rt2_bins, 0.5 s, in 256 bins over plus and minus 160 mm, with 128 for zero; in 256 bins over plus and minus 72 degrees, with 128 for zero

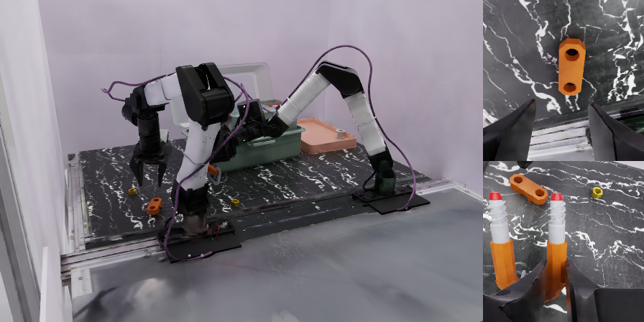R 230 200 116, -4 97 -22, 97 9 21, 17. L 184 382 92, 21 -4 -98, -38 -92 -5, 51. Camera -919 553 583, 86 -35 -37, -38 -93 0

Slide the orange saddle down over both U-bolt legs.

0 128 127 128 128 128 128 255 128 128 128 128 128 129 111
